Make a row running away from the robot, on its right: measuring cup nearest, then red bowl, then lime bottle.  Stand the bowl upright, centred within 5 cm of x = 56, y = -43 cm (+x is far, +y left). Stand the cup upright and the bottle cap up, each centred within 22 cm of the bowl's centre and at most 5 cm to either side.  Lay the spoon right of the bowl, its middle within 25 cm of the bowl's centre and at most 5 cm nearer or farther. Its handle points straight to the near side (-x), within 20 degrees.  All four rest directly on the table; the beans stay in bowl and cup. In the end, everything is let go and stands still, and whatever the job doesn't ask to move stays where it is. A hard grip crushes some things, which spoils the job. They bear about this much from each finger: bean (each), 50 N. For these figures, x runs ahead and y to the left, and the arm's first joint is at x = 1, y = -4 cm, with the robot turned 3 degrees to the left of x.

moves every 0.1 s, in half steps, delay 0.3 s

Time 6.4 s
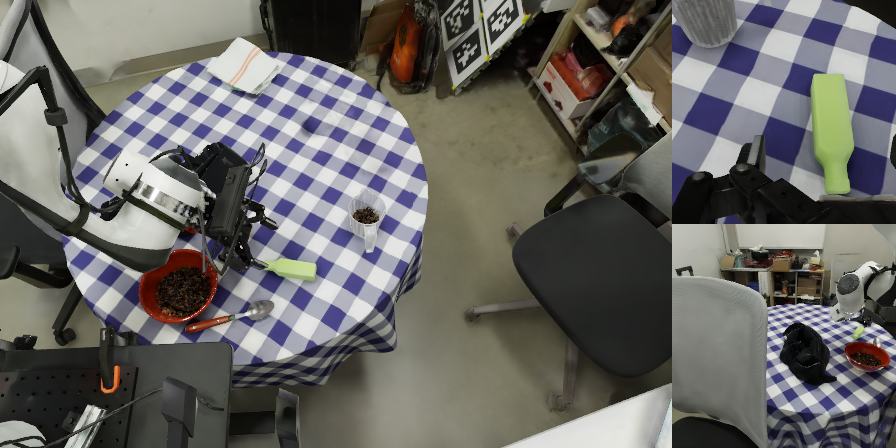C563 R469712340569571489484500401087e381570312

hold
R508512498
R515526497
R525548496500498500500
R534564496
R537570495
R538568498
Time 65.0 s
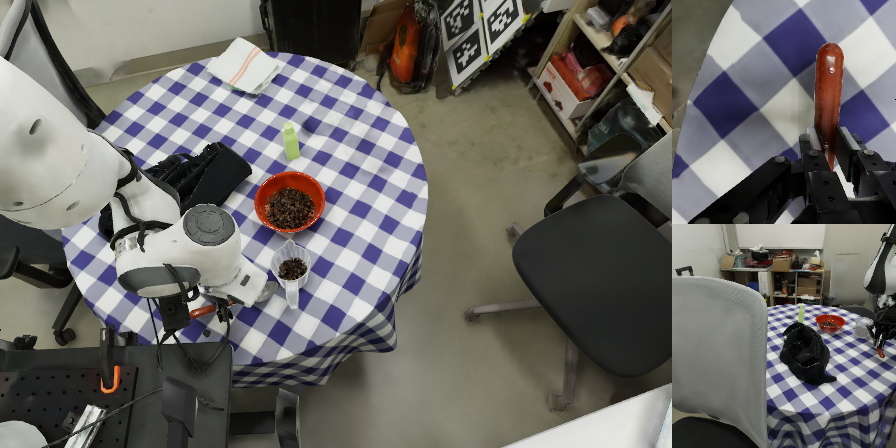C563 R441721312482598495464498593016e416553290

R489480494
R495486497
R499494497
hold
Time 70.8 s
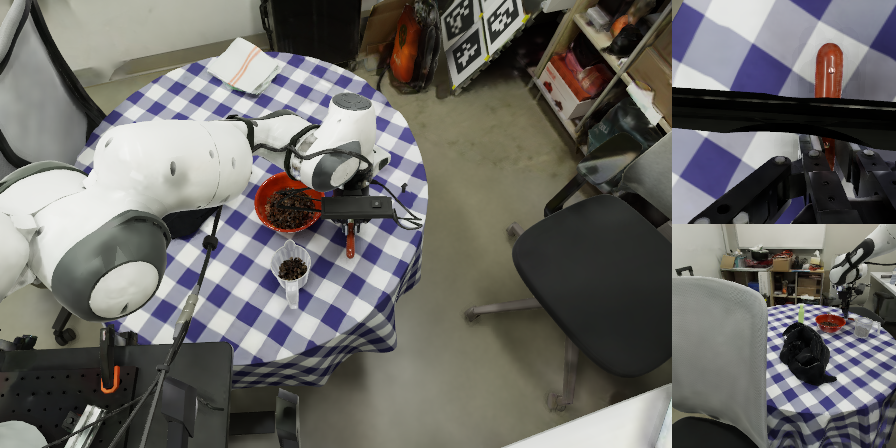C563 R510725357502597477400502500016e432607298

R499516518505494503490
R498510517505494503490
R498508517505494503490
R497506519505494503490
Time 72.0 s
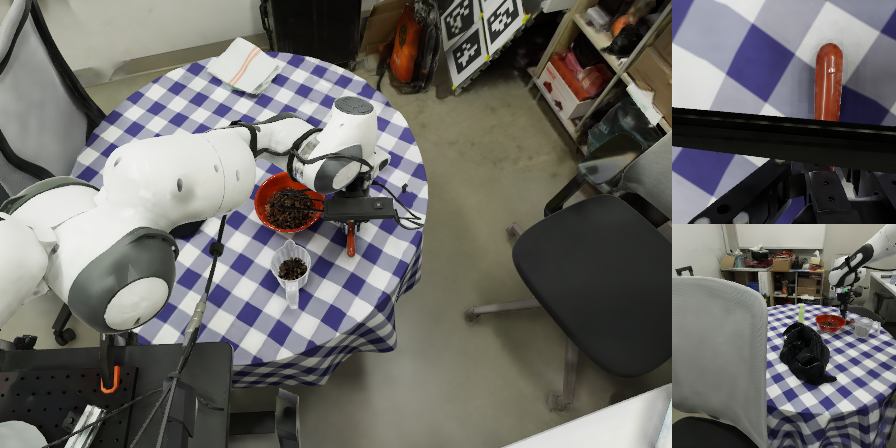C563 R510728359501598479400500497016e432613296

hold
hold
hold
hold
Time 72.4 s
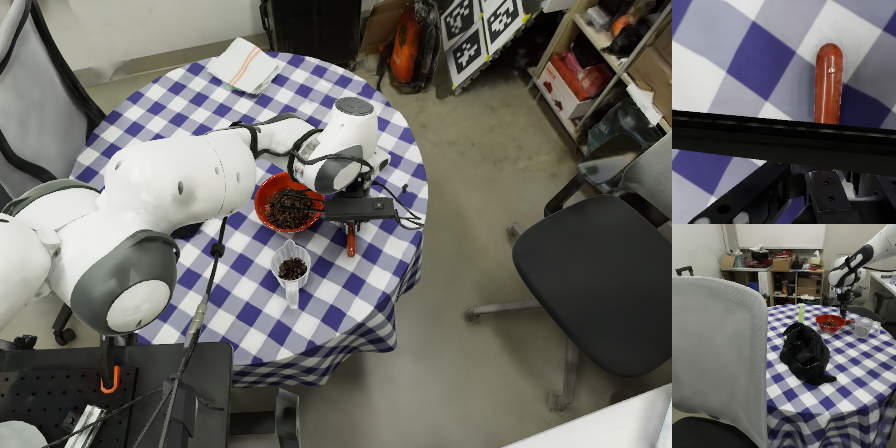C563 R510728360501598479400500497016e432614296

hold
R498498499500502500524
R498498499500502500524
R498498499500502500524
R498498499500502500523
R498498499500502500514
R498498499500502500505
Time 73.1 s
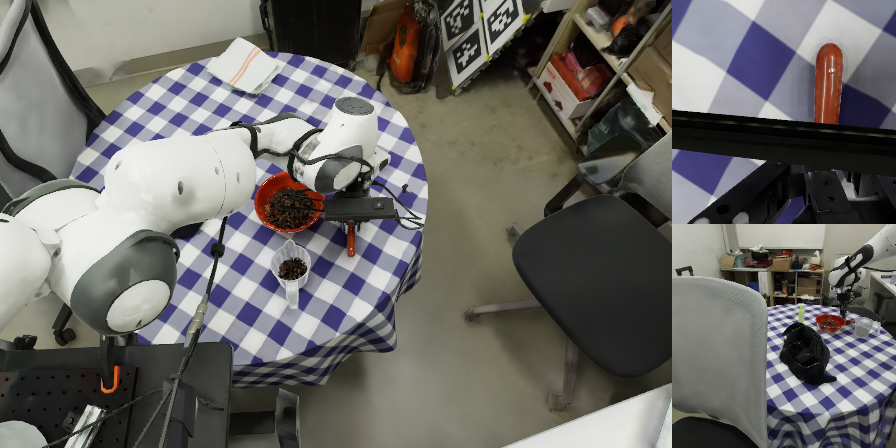C563 R510728360501598479400500497021e432614296

hold
hold
hold
hold
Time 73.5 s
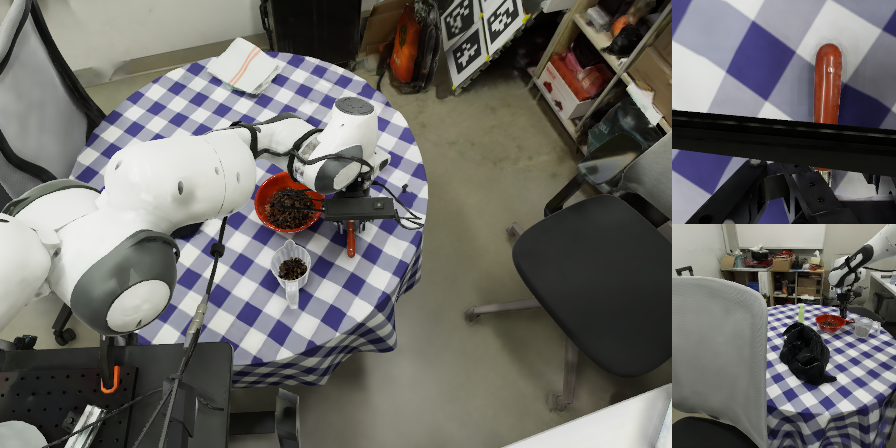C563 R510728360501598480400500497040e432614296

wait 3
R499484497
R498468499
R500438500
R499414502
R500390500
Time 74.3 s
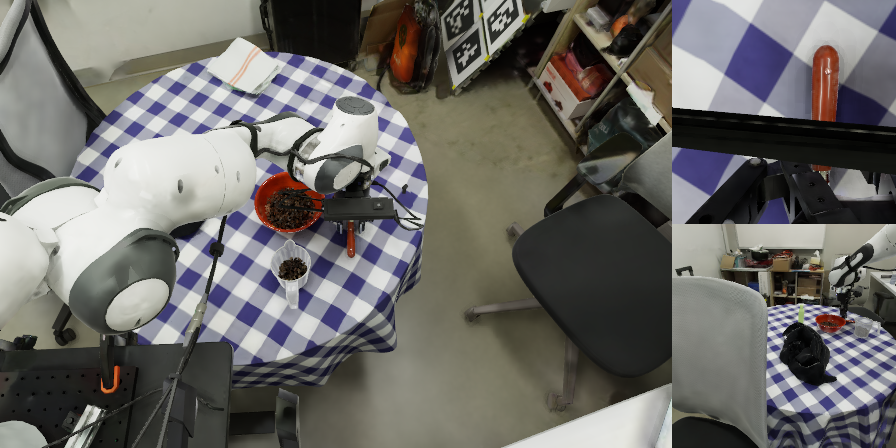C563 R510727359500598479400500498040e432612296

R497376496
R495378493
R492384489
R490410485
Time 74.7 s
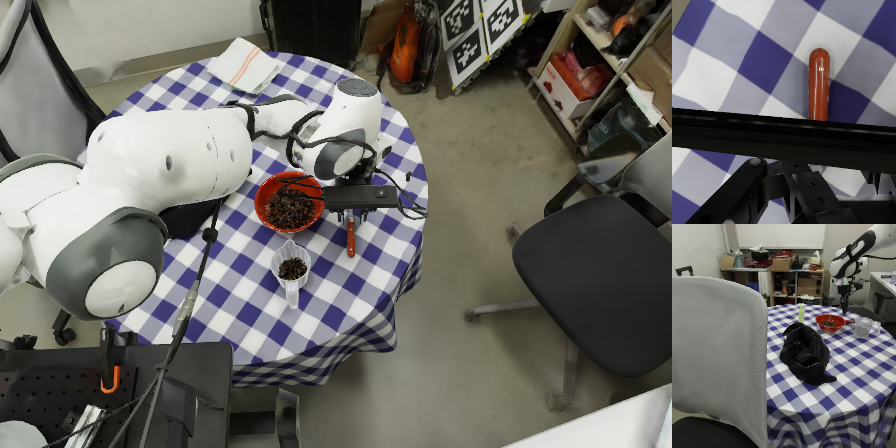C563 R511718361500598480400500499040e432603297

R490434485496496500500
R492466486496494500500
R493488487496494500500
R497500489496494500500
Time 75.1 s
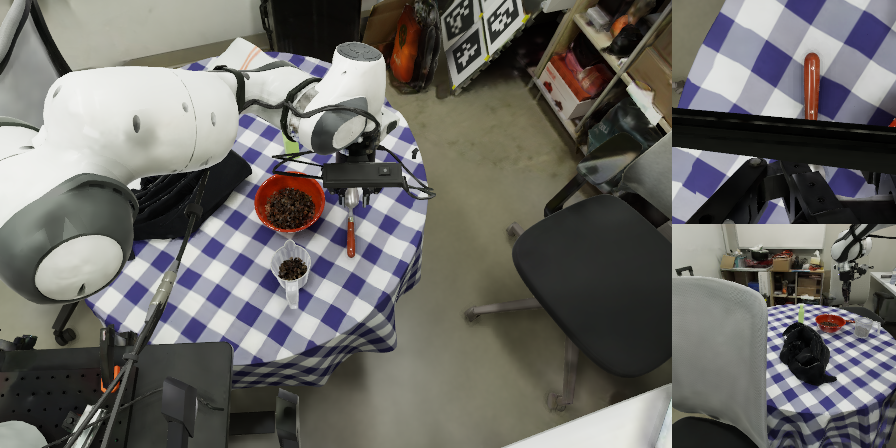C563 R511699361501598481400501500040e431587297

R501502494496494500500
R505502496496494498500
R507500499498494499500
R507498499498494499500
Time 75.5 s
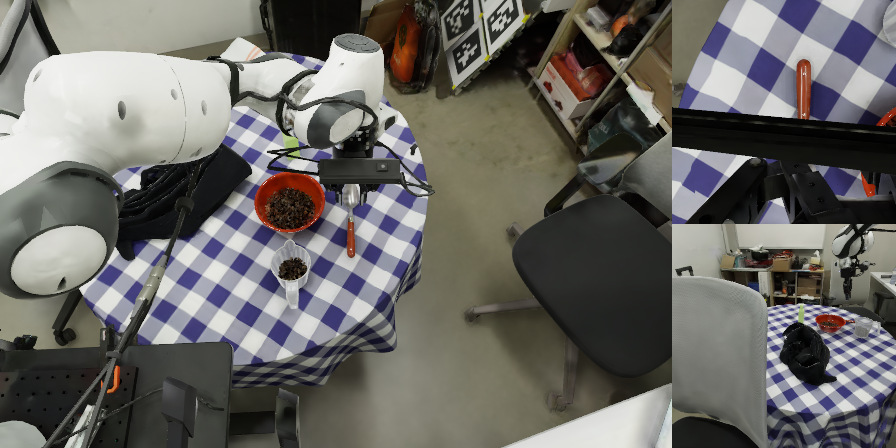C563 R509696360500598480400500500040e430583297

R507500499
R505500498
R504500500
hold
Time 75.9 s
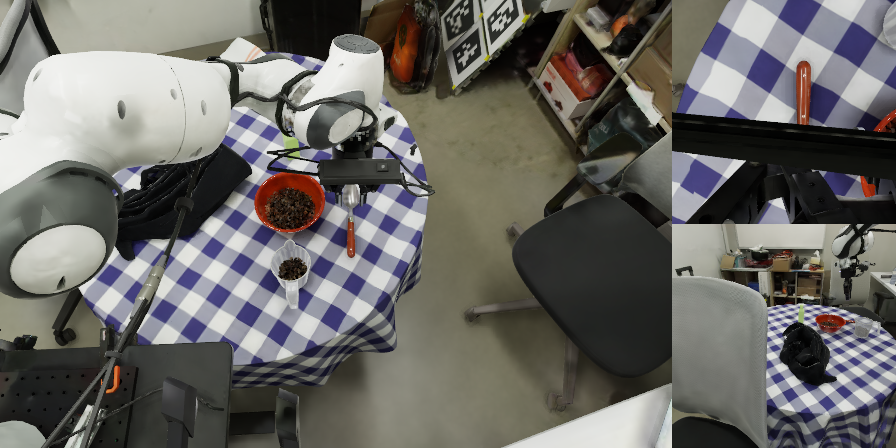C563 R509696360500598480400500499040e429583297

hold
hold
hold
hold
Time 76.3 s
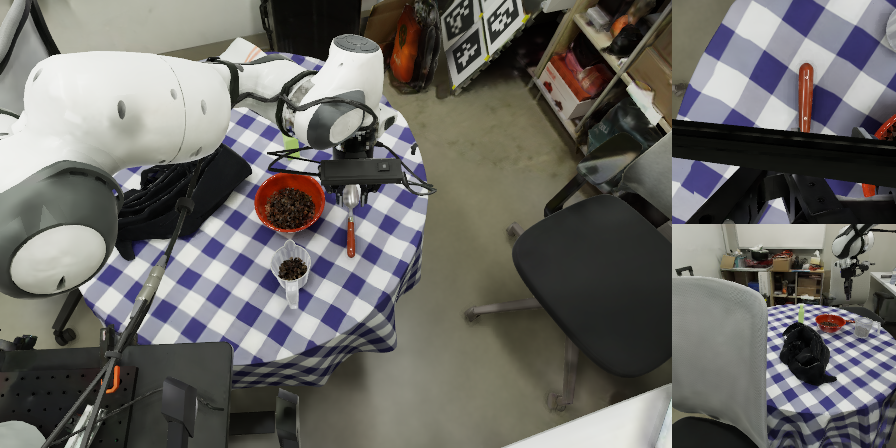C563 R510695359501598479400500497040e429583297

hold
hold
hold
hold
hold
hold
R501504503
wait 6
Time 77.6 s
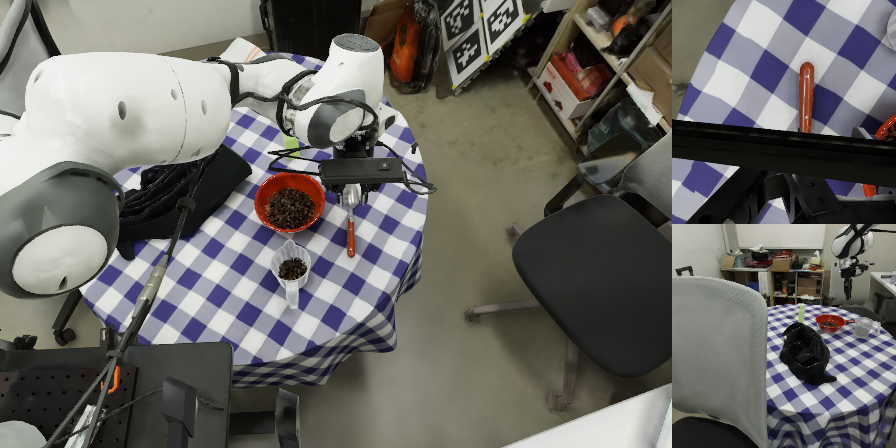C563 R510696360501598479400500497040e430583297

hold
hold
hold
hold
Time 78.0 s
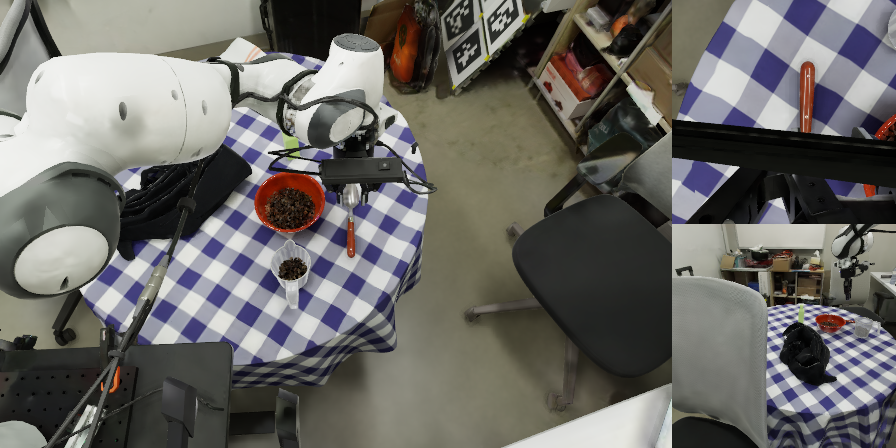C563 R510696360501598479400500497040e430584297

done
